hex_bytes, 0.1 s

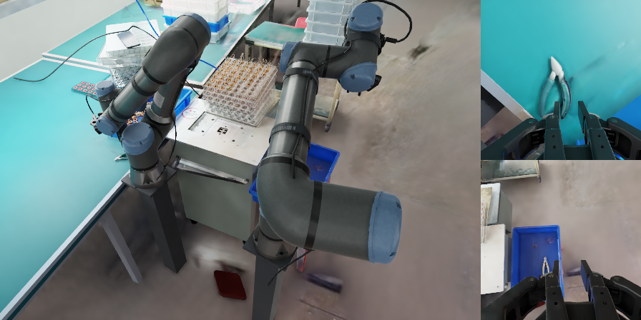R 364 541 863, 25 88 41, 86 -1 -52, 30. L -522 953 1048, 0 100 0, -46 0 89, 25. Camera 962, 0 70 71, 100 0 0

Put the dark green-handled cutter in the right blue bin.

800800800800800800A7C7FD7F786A800800800B48
